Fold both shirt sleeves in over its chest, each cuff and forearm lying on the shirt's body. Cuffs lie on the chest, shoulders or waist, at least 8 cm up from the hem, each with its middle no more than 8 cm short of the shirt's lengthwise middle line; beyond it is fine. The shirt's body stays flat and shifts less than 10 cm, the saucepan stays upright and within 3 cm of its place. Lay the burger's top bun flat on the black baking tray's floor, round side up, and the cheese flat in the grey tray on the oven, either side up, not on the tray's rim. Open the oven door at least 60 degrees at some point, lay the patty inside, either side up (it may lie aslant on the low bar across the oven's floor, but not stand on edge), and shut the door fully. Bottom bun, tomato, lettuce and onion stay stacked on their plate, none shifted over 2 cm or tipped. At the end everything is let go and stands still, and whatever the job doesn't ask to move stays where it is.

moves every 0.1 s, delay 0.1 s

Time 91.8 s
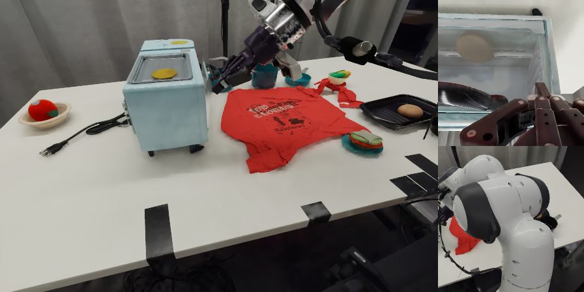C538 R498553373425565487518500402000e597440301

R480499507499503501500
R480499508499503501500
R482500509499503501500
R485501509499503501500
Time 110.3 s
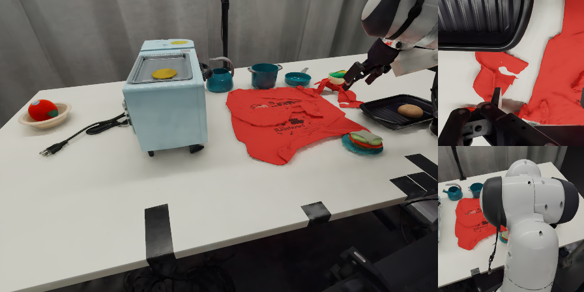C538 R613572414494591542404507472088e610442303

R516505505507520504500
R511508508506517504500
R509509509506516503500
R508508511506515503500
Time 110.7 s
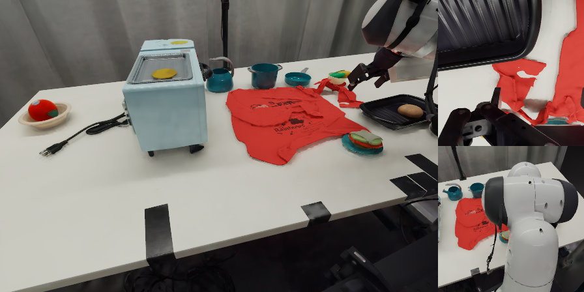C538 R619574415499588548400504491088e611443305

R506508512506513503500
R504505512505510502500
R504504513504509502500
R502504513504509502500
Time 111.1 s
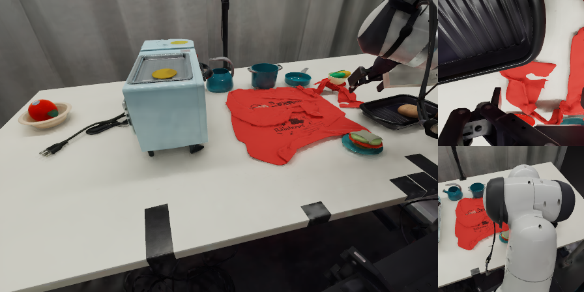C538 R621577416503586550400502502088e611446307

R502504514505510502500
R503504513505509501500
R502503511504507501500
R502502509503505500500
